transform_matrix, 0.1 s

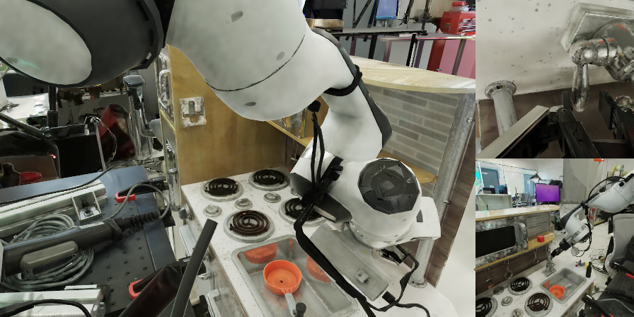R 744 -56 83, 47 48 -74, -37 87 32, 34. Camera 295 -485 534, 31 85 -42, 94 -34 0
matrix: -0.800 -0.370 0.472 0.744 -0.121 0.871 0.476 -0.056 -0.588 0.324 -0.742 0.083; gripper: 0.034

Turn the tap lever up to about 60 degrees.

matrix: -0.815 -0.348 0.463 0.748 -0.113 0.880 0.462 -0.054 -0.568 0.325 -0.756 0.071; gripper: 0.033
